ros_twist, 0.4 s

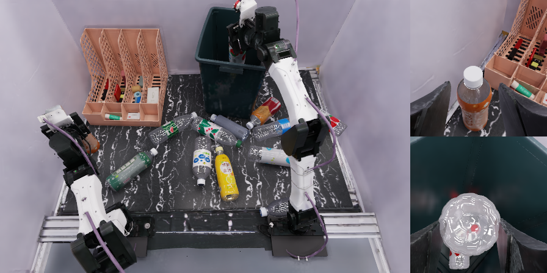R 577 -105 366, 85 43 -31, 50 -85 20, 54. L 289 479 263, 85 52 -1, 52 -85 0, 55. Camera -179 4 954, 51 1 -86, 0 -100 -2

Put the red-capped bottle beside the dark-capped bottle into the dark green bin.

right_twist: {linear: {x: 0.030, y: 0.020, z: -0.111}, angular: {x: 0.22, y: 0.35, z: -0.15}}
right_gripper: {position: 0.013}
left_twist: {linear: {x: 0.000, y: 0.000, z: 0.000}, angular: {x: 0.00, y: 0.00, z: 0.00}}
left_gripper: {position: 0.056}
